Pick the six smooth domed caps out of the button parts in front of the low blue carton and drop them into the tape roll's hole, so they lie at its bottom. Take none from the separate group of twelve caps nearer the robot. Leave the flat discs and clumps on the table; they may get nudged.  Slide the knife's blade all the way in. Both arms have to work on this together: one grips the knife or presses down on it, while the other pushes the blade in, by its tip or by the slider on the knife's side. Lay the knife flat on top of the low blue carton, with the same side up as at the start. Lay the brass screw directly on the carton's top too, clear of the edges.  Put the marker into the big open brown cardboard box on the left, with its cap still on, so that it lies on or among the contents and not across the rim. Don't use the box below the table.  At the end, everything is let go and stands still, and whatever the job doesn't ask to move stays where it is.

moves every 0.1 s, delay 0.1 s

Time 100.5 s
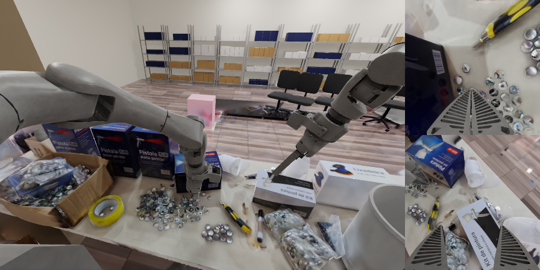C531 R578607371477594526576500565119e631530284 L496658374501599516493516401000e445516327 E500530

L499503501
L499502501
L499502501
L507502500
L515502499
L519502495
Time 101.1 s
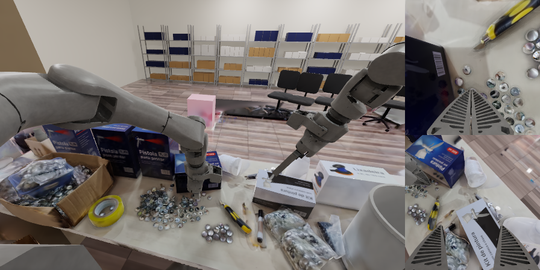C531 R578607371477594526576500565119e631530284 L498658374501599516493516402000e446517328 E500530

L519503491
L518503488
L516502486
L509503489
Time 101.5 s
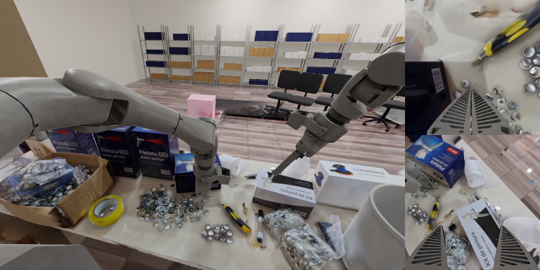C531 R578607371477594526576500565119e631530284 L506658372501599517493517402000e451518328 E500530

L507503489
L507502488
L507502487
L504502491
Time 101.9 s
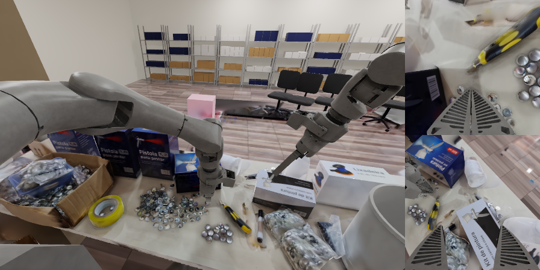C531 R578607371477594526576500565119e631530284 L509658369501599517493517402000e453519328 E500530

L501497494
L500492495
L498493498497500501529e507487499
L496496501495500501529e512487499
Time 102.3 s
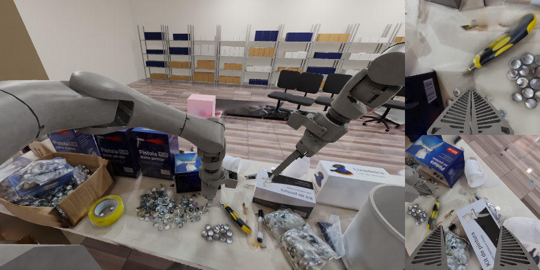C531 R578607371477594526576500565119e631530284 L510657367500599515493515401005e454518328 E500530

L501495504493500500517
L501496503490500501500
L501496506493500501500
L502497505495500500500
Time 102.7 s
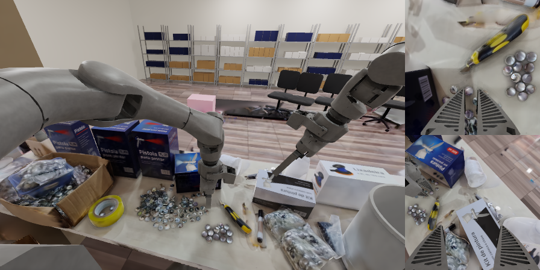C531 R578607371477594526576500565119e631530284 L509656366499600503493503400027e459515327 E500530

L500499503
L500499504
L500499502
L500499502
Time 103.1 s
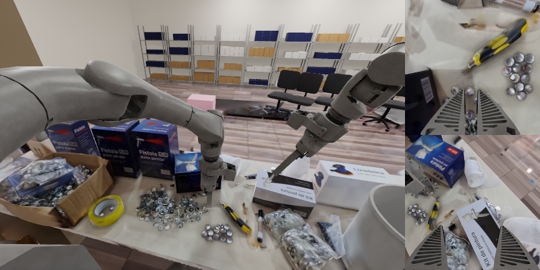C531 R578607371477594526576500565119e631530284 L509656367499600499493499400027e462515327 E500530

L500499502
L499499502
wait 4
L499503501
L498506501
L499505499
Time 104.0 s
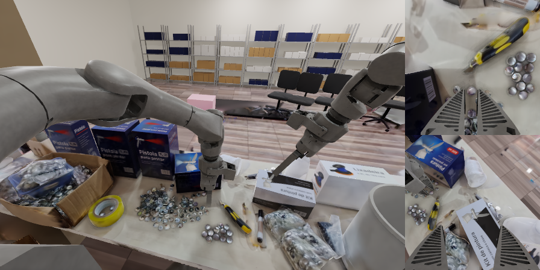C531 R578607371477594526576500565119e631530284 L509656368499600500493500400027e462515327 E500530

L500505498
L501506499
L501506500
L501505499
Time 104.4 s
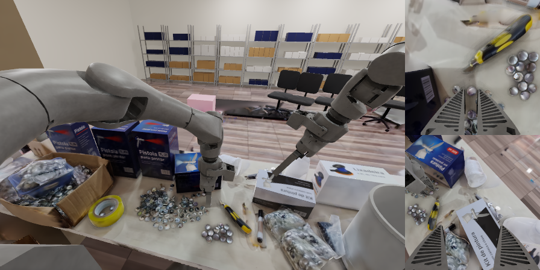C531 R578607371477594526576500565119e631530284 L508657368499600499493499400027e462516327 E500530

L501504498
L501504498
L501504499
L501503500
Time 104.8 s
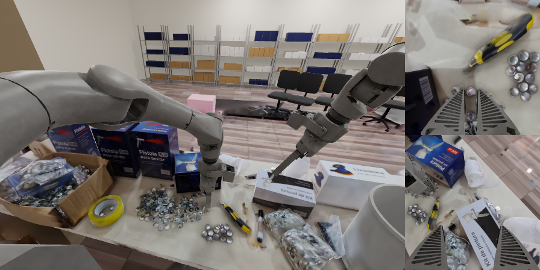C531 R578607371477594526576500565119e631530284 L508658368499600499493499400027e462517327 E500530

L501503500
L501502499
L501502499
L501502499
L501502499
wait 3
L501501500500500500495
L501501499500500500495
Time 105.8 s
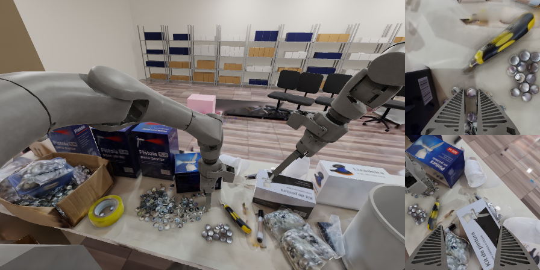C531 R578607371477594526576500565119e631530284 L508659368499600499493499400025e462517327 E500530

L501500499500500500492
L500500498500500500492
L500500498500500500492
L500500498499500500492
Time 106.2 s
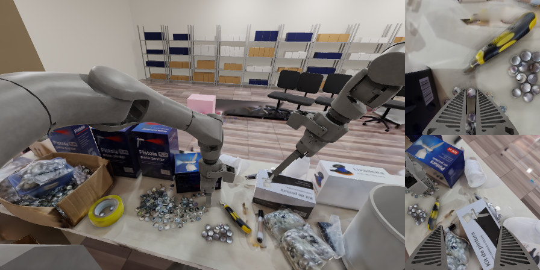C531 R578607371477594526576500565119e631530284 L509659368499600500493500400019e462517327 E500530

L500500498499500500495
L500500499500500500506
hold
hold
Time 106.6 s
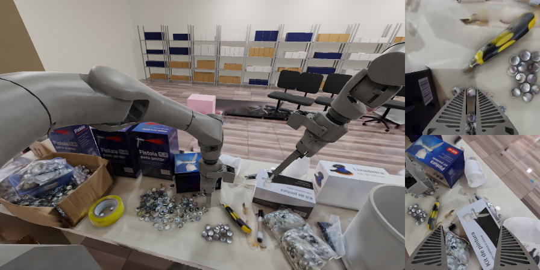C531 R578607371477594526576500565119e631530284 L509659368499600500493500400019e462517327 E500530

hold
hold
L500488499
L499477499
L481467500
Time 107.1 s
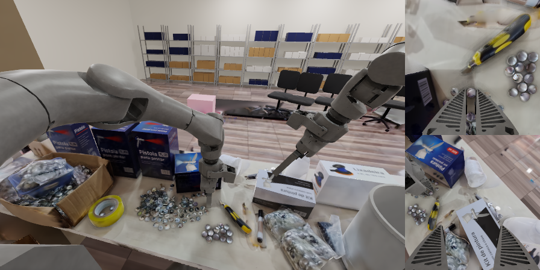C531 R578607371477594526576500565119e631530284 L509656367499600500492500400019e460515327 E500530

L463464497
L457474499500496500500
L459485500500494500500
L460491499500494500500
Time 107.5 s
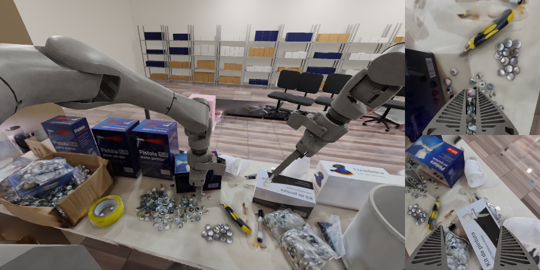C531 R578607371477594526576500565119e631530284 L497646364499600499494499400019e448506326 E500530

L473494500501496500500e472497497
L473496499501495500500e472500497
L466499497500494501500
L460500497500493501500
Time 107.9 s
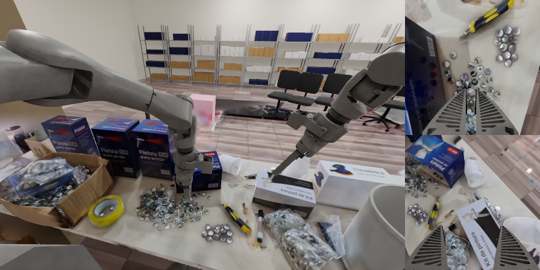C531 R578607371477594526576500565119e631530284 L485644363500600499500499400019e437504325 E500530

L473498500501495500500
L473498498500495500500
L467498496500494500500
L462497497500493500500
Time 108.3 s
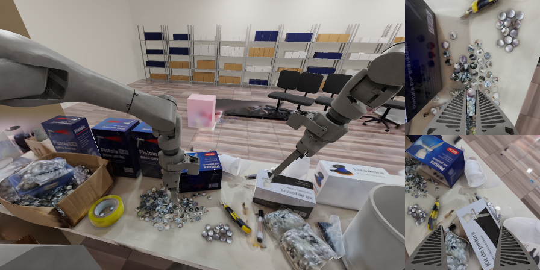C531 R578607371477594526576500565119e631530284 L471645361499600499507499400019e426503321 E500530

L474497499500495500500
L474497499501496500500e477501490
L468498498501495500500e472501486
L461499496500493500500
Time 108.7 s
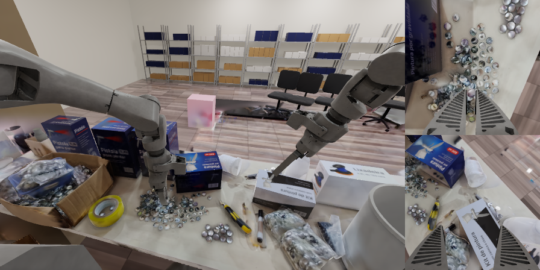C531 R578607371477594526576500565119e631530284 L462644359499600500513500401019e418502318 E500530

L472498498500495500500
L475497499500495500500
L469497498501495500500
L463497498501494500500
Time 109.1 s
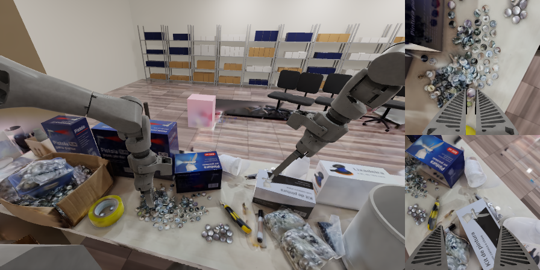C531 R578607371477594526576500565119e631530284 L449645357499600499520499402019e410502313 E500530

L476497500501495499500
L476497501501495499500
L468498498500495500500
L463497498500494500500
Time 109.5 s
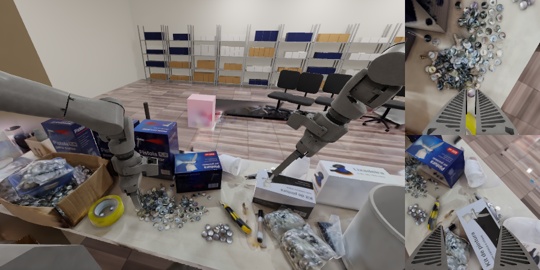C531 R578607371477594526576500565119e631530284 L437645355499600499527499404019e403502307 E500530

L476496501501496500500e483504484
L475497501501496500500e483505483
L466501493500494500500
L462500494500493500500
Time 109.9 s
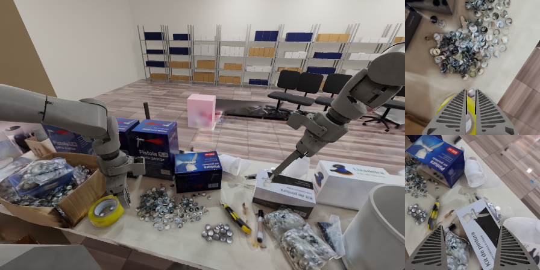C531 R578607371477594526576500565119e631530284 L426644353499600499533499405019e396503300 E500530

L476497501501495499500
L478499501
L475501499
L476501500501498500500
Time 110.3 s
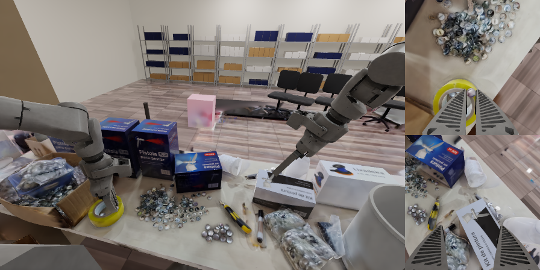C531 R578607371477594526576500565119e631530284 L414645350500600499537499407019e391504294 E500530

L481500502
L484501501
L489500501
L491500501
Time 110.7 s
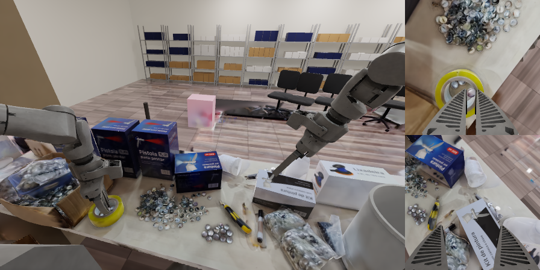C531 R578607371477594526576500565119e631530284 L408646350500600499539499408019e389505291 E500530

L491500501e501496500
L491500501e502495501
L494497506
L494498504
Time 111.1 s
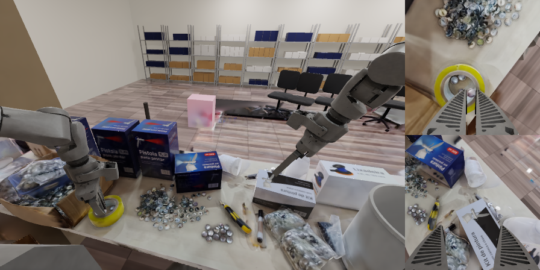C531 R578607371477594526576500565119e631530284 L405647349499600499539499408019e389504290 E500530

L493500502
L493500502
L495500501
L497499501
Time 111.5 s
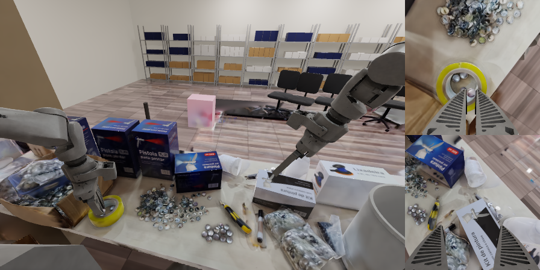C531 R578607371477594526576500565119e631530284 L403647349500600499539499408019e389504289 E500530

L498499502
L498499502
L498499502
L499499501
hold
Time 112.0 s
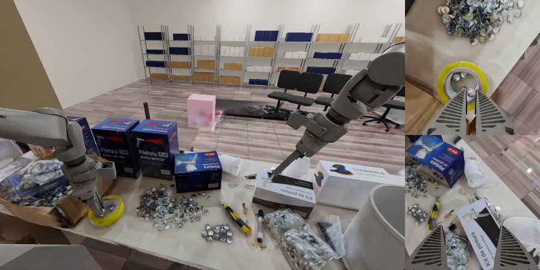C531 R578607371477594526576500565119e631530284 L403647350500600499539500408019e388504289 E500530

hold
hold
hold
L500500500500499500514
L500500500500499500509
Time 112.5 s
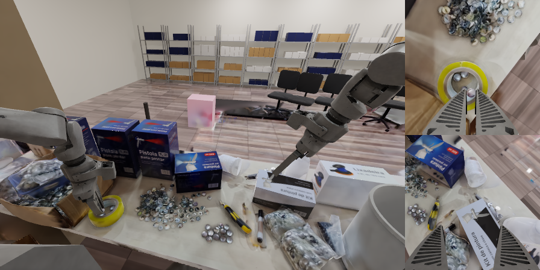C531 R578607371477594526576500565119e631530284 L403647350500600500539500408021e388504289 E500530

hold
hold
hold
hold
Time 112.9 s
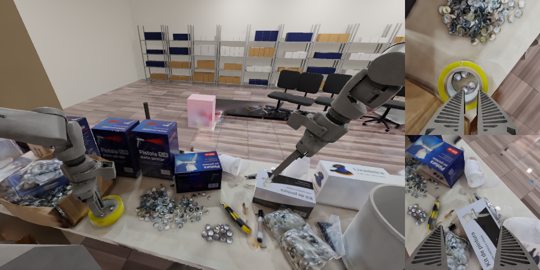C531 R578607371477594526576500565119e631530284 L402647350499600500539500408028e388504289 E500530

hold
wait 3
L511497502
L523494503
L531494504499502501495
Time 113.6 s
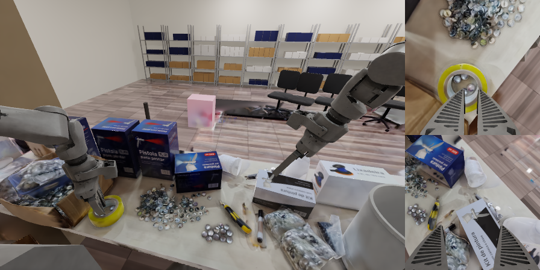C531 R578607371477594526576500565119e631530284 L406646351500600500540500408028e389504290 E500530

L533495504499503501495
L534496505499504501492
L521499502499503500492
L521501502500504500492
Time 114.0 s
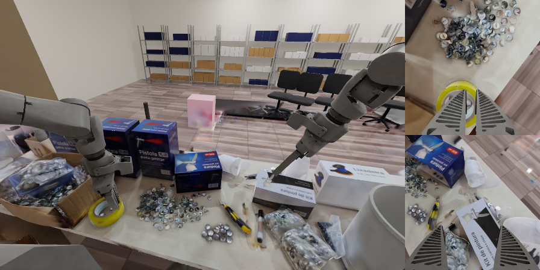C531 R578607371477594526576500565119e631530284 L418643353500600499537500407019e394502297 E500530

L530501504500506500493
L536502504500508501494
L524503502499505501495
L525503502499505501495
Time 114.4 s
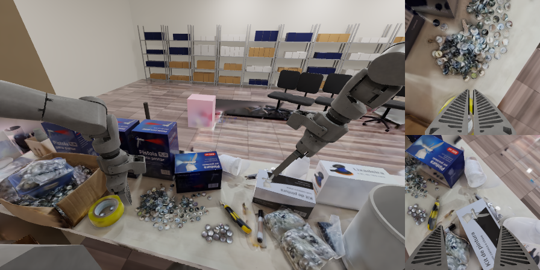C531 R578607371477594526576500565119e631530284 L430643355500600500531500405006e398501302 E500530

L531502505500506500500
L535503505500508500500e517506518
L523503502499506501500
L522504501499505501500
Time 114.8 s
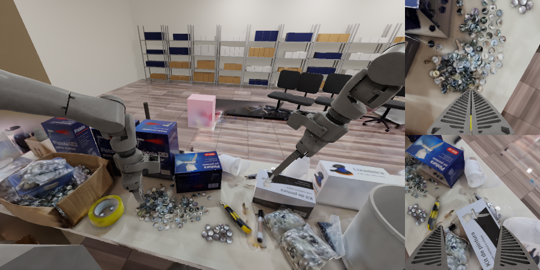C531 R578607371477594526576500565119e631530284 L442643357500600500523500403000e404502308 E500530

L530502505500506501500
L536502505500507500500
L524503503500505500500
L524503503500505501500
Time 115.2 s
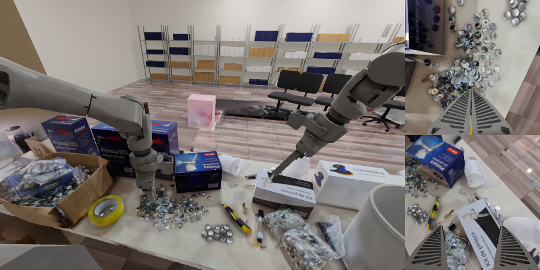C531 R578607371477594526576500565119e631530284 L454644359500600500515500401000e412503314 E500530

L532502505499507501500
L537502506499508500500
L526502503500505500500e516507509
L527502503500505500500e516508509
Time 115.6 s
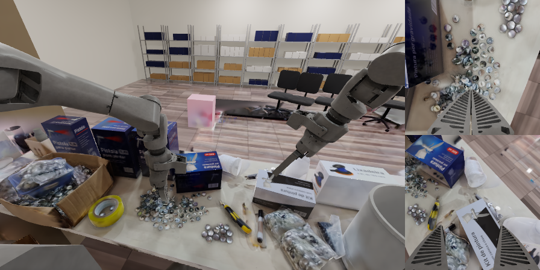C531 R578607371477594526576500565119e631530284 L467644361500600500507500400000e421504320 E500530

L529503504500507501500
L536503506500508500500
L526502505500506500500
L524503506500505500500
